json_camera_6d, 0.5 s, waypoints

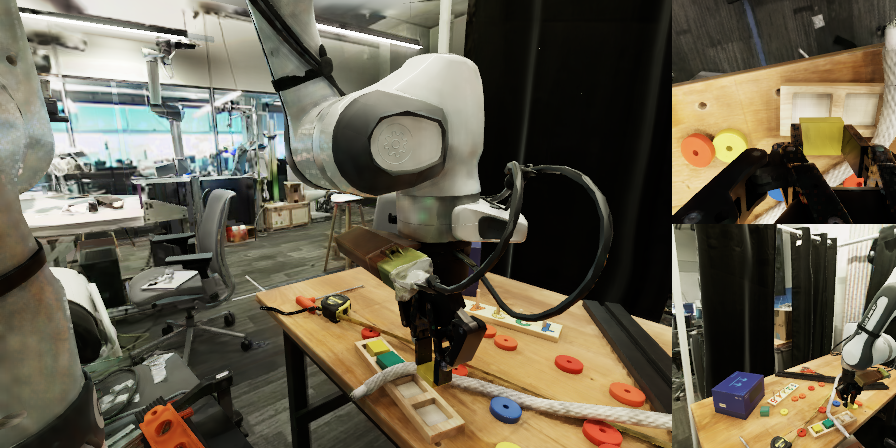R 117 174 408, 2 98 21, -37 -19 91, 31. Camera 338, -2 -98 -21
{"arm": {"position": [0.117, 0.174, 0.408], "rotation": [-0.928, 0.102, -0.358, -0.371, -0.189, 0.909], "gripper": 0.031}}

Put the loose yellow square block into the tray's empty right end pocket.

{"arm": {"position": [0.118, 0.211, 0.417], "rotation": [-0.928, 0.099, -0.360, -0.373, -0.187, 0.909], "gripper": 0.000}}
